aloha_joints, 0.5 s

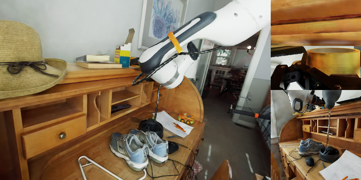R joints -13 20 13 -116 38 219 -30, 750 -171 612, 88 -39 -26, 41 91 1, 89. Camera 354 465 669, 50 -82 -27, -83 -54 11
[-0.233, 0.358, 0.219, -2.026, 0.656, 3.824, -0.517, 1.00]

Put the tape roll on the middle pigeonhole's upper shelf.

[-0.229, 0.213, 0.242, -2.201, 0.680, 3.856, -0.496, 0.54]
